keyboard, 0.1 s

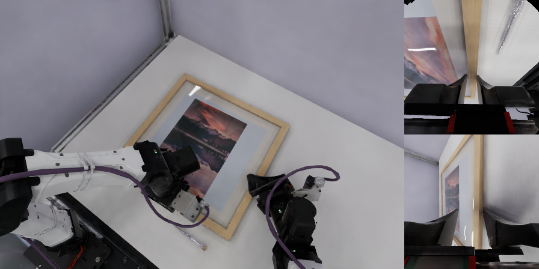R 159 715 207, -8 44 89, 54 77 -33, 67. L -118 732 193, 6 100 -4, -54 0 -84, 28. Camera 756, 0 89 45, 100 0 0

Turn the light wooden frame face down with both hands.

R> r1 z2 L> x20
